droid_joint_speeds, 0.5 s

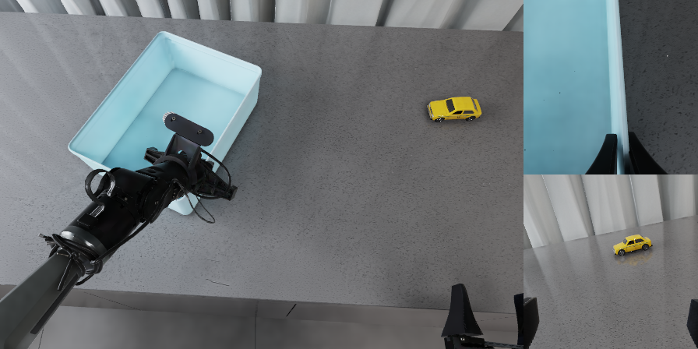R joints -1 -1 1 -15 10 28, 185 -311 115, 100 -6 -7, -7 -97 -21, 99. L joints -25 96 -67 -6 27 8, 404 127 86, 57 -27 -78, -43 -90 0, 5. Camera 112 22 686, 42 1 -91, 2 -100 0

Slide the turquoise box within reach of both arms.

[0.00, 0.00, 0.00, 0.00, 0.00, 0.00, 0.00, 0.50, -0.17, 0.21, -0.79, 0.18, 1.24, 1.00]
